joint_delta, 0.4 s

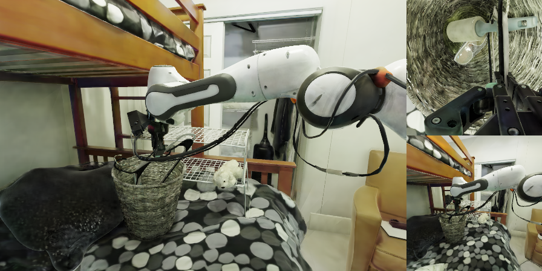R joints 17 49 12 -51 -17 116 124, 790 305 307, 30 1 -96, 95 -10 29, 9. Camera 66 525 547, 84 -50 -20, -51 -86 1

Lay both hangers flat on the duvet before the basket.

R465358518341528530483491
